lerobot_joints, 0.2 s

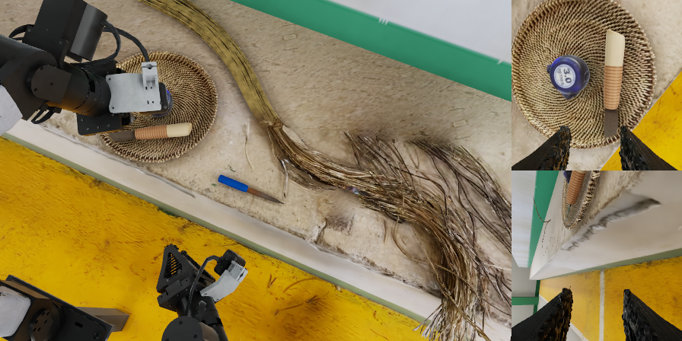R joints 77 122 52 48 25 85, 186 161 47, 61 72 -33, 0 -42 -91, 36. L joints 1 90 77 -56 4 61, 358 316 154, 35 -6 -93, -83 -49 -28, 35. Camera 153 2 749, 30 13 -94, 40 -92 0
{"right_j1.pos": 77.3, "right_j2.pos": 121.8, "right_j3.pos": 52.0, "right_j4.pos": 48.3, "right_j5.pos": 25.5, "right_j6.pos": 84.5, "right_grip.pos": 38, "left_j1.pos": 1.3, "left_j2.pos": 89.7, "left_j3.pos": 77.1, "left_j4.pos": -56.2, "left_j5.pos": 4.0, "left_j6.pos": 61.1, "left_grip.pos": 38}

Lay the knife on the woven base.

{"right_j1.pos": 77.3, "right_j2.pos": 121.8, "right_j3.pos": 52.0, "right_j4.pos": 48.3, "right_j5.pos": 25.5, "right_j6.pos": 84.5, "right_grip.pos": 38, "left_j1.pos": 1.4, "left_j2.pos": 89.8, "left_j3.pos": 76.9, "left_j4.pos": -56.1, "left_j5.pos": 4.1, "left_j6.pos": 61.4, "left_grip.pos": 38}
